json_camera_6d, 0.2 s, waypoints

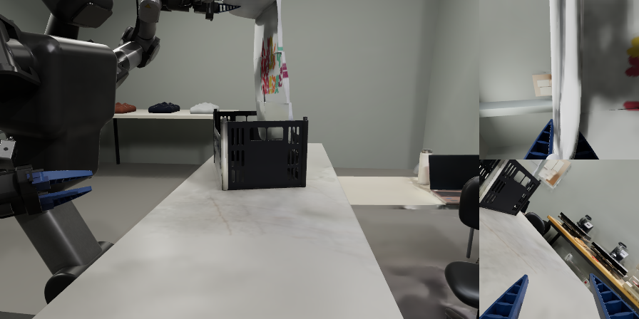R -294 45 664, 85 -18 49, 35 -51 -79, 59. L -9 -518 1162, 99 3 14, -6 98 21, 11. Camera 337, 0 -98 -21
{"right": {"position": [-0.294, 0.045, 0.664], "rotation": [-0.387, -0.844, 0.372, 0.348, -0.507, -0.788], "gripper": 0.059}, "left": {"position": [-0.009, -0.518, 1.162], "rotation": [0.134, 0.213, -0.968, -0.065, 0.977, 0.206], "gripper": 0.011}}

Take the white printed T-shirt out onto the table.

{"right": {"position": [-0.293, 0.045, 0.665], "rotation": [-0.387, -0.844, 0.372, 0.348, -0.507, -0.788], "gripper": 0.060}, "left": {"position": [-0.010, -0.538, 1.157], "rotation": [0.135, 0.211, -0.968, -0.010, 0.977, 0.212], "gripper": 0.000}}
